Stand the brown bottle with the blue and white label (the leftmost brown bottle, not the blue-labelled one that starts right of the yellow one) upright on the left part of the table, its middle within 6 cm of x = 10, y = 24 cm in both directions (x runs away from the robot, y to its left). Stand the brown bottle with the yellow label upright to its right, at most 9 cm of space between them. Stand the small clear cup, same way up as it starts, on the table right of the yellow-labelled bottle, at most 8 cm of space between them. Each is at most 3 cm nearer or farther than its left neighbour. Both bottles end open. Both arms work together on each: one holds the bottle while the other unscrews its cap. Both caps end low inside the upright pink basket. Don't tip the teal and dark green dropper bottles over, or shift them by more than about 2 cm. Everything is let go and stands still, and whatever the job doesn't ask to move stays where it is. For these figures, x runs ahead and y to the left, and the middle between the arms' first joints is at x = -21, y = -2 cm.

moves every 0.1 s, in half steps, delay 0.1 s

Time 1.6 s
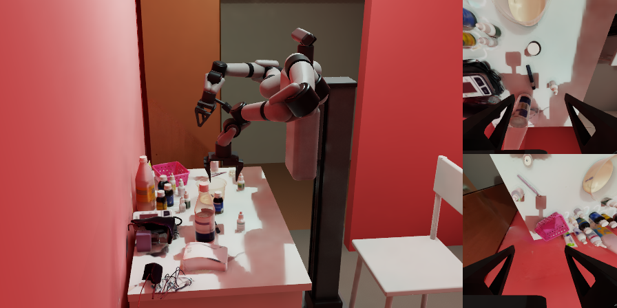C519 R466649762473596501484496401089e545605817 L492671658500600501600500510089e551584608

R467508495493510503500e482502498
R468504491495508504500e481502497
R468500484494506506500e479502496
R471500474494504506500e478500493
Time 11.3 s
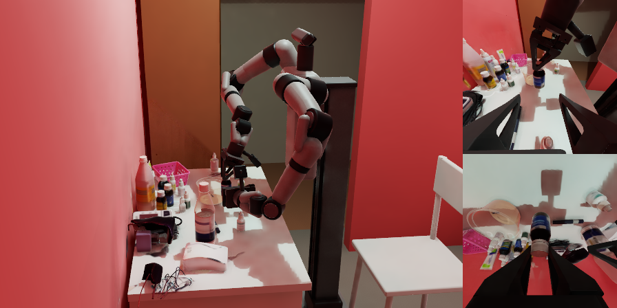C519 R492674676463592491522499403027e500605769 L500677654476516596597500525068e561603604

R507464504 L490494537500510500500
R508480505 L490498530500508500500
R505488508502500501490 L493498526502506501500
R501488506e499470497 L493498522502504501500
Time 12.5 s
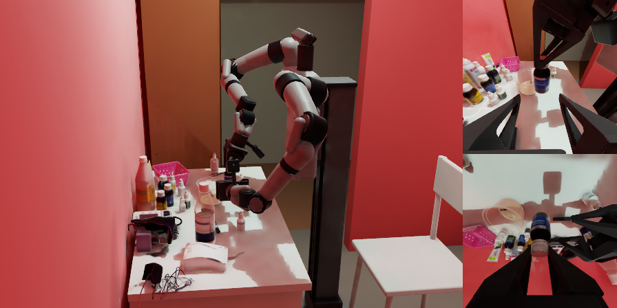C519 R494667678462592492523501403027e499593769 L497676666486516598599499514068e558605605

hold
hold
hold
hold
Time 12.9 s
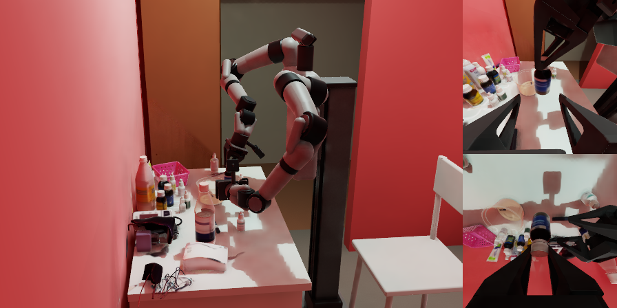C519 R495667678462592492523500403027e499593769 L497676666486516598599500514068e558605605

hold
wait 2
L500500514
L501500527
L501498550
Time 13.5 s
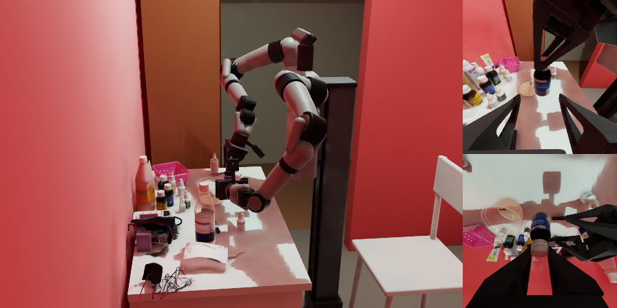C519 R494667677462592491523500403027e499593768 L497676668486516598599500514068e558606605

L500500562
L500498548
Re501486496 L498498532
Re501484496 L500502529
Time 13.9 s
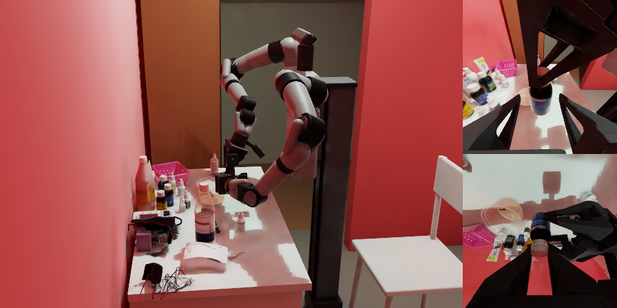C519 R495667677462592491523500403027e499592768 L496675677487516598599500514068e557607606

L503502521500500500460
L502500511502500501460
L500500500500500500468
L500502500500500500484
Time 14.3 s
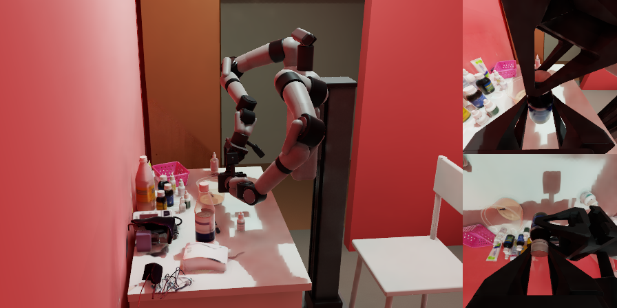C519 R495666677462592491523500403027e499591768 L497675680487516598599500513039e556607606

L500500500500500500484
L500500500500500500484
R500502500500484500490
R501502498500466500490
R502498497498456499490
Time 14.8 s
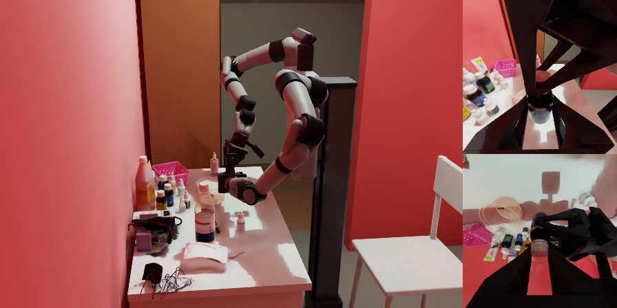C519 R495667677462592488529500404027e499590768 L497676680487516598599500514038e556607606

R503496499500458500490 L498496503
R503498499500458500490 L496496502
R503498499500456500490 L497496501
R503498499500456500490 L497496501
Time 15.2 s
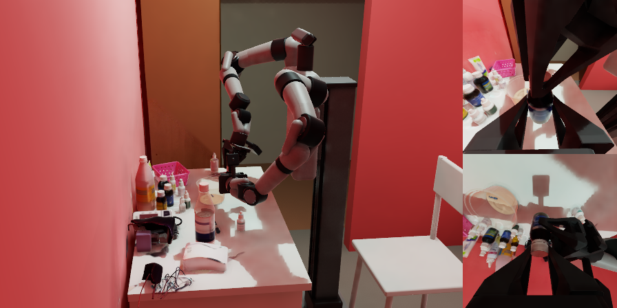C519 R496667676468592478556499417027e500585770 L497676680487516598599499513038e556607606

R503498499502458501490 L497498501
R504498501502458501490
R504498501500458500490
R504498501501458498490
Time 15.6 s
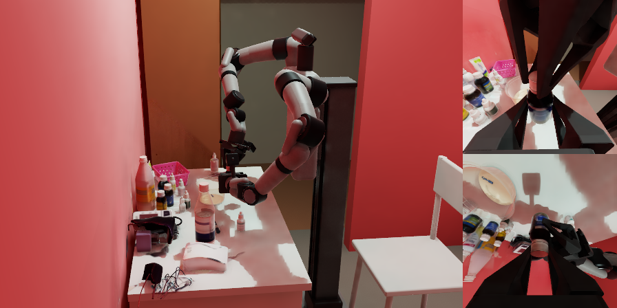C519 R496667676476592469578499437027e501582770 L497676680487516598599499513038e556607606

R504498501503458499490
R502500504502456501490
R504500501502456501490
R503500502502458501490
